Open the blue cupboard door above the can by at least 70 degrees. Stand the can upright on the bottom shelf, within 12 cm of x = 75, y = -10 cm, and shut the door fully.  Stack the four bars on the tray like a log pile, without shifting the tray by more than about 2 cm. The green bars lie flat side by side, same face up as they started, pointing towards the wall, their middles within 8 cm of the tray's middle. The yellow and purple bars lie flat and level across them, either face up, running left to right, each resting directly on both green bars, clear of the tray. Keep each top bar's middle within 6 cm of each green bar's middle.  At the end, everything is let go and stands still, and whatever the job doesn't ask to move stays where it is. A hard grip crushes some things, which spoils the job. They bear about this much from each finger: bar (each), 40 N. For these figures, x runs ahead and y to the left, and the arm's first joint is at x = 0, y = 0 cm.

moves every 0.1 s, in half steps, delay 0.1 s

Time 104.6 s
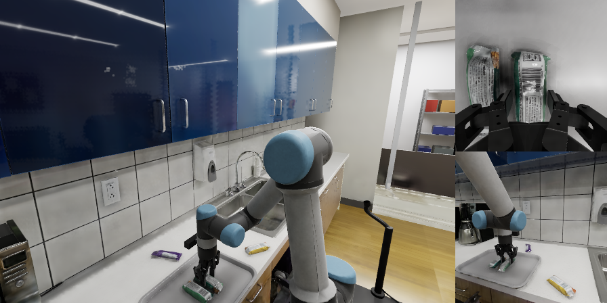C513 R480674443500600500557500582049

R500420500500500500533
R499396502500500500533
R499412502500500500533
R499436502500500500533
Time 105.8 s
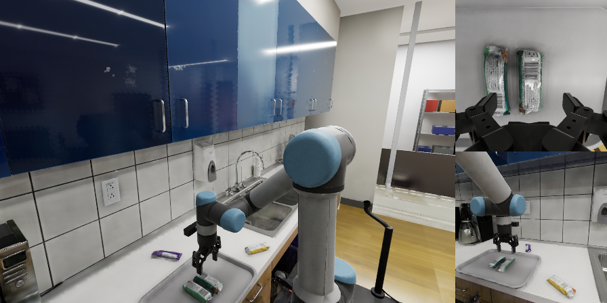C513 R480660443500600501557499582085

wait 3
R502502501
R504502508498496499500
R510502517498492499500
R518504530498488499500
R524504545500482500500
R533504556499476502500
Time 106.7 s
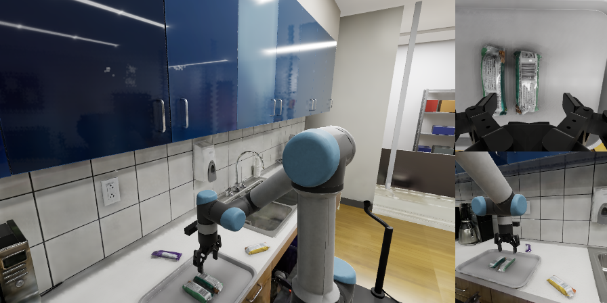C513 R481660445500600500555499584085

R541506569499472502500
R550506578498466499500
R560506585498462499500
R568506591498458499500
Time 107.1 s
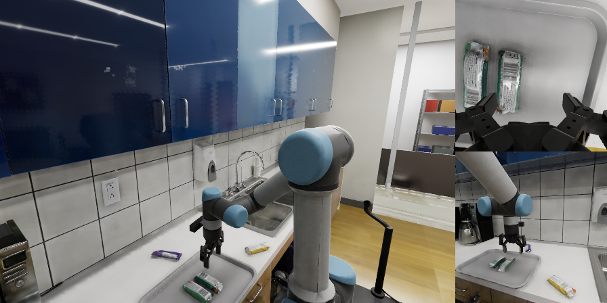C513 R485660453500600500545500589085

R577508595498456499500
R585510598498454499500
R592510598500452500500
R598510597500450500500
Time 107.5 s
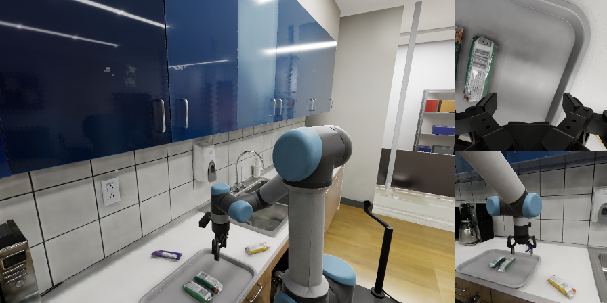C513 R494661465500600500528500596085

R603510596500448500500
R608508593500448500500
R612508588498448499500
R612508583498448499500
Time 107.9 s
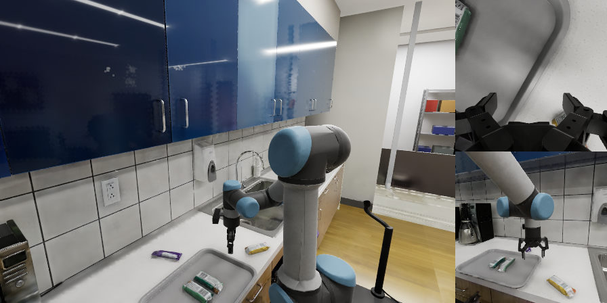C513 R506662477500600501506499600085

R613508576498450499500
R610508569500452500500
R609508561500454500500
R603508555500456500500
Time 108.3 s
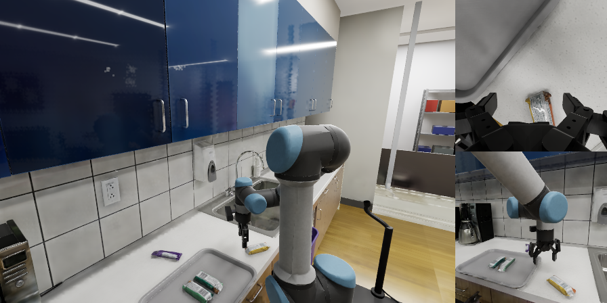C513 R519662487500600501485500599085

R598508546498460499500
R590506540497464500500
R580506533497468500500
R568506525499474502500
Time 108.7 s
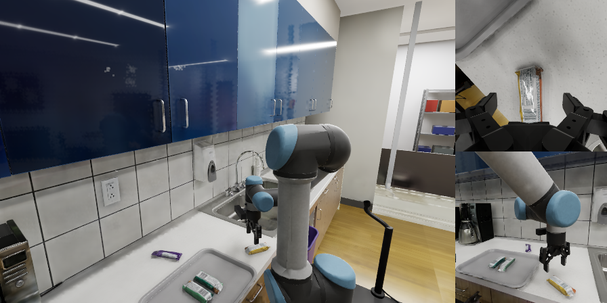C513 R531663494500600500468500595085

R553506519499478502500
R539506511500484500500
R525504506500490500500
R514504501
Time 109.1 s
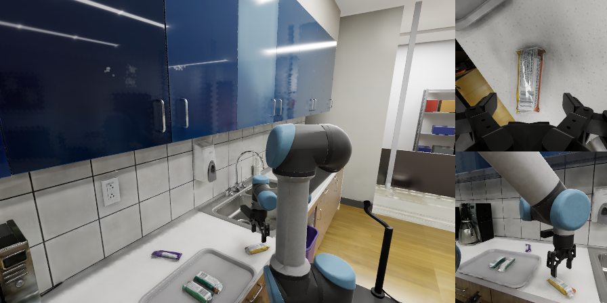C513 R537663497500600500459500591085

R508504499
R504504498
R502502497
R501502496
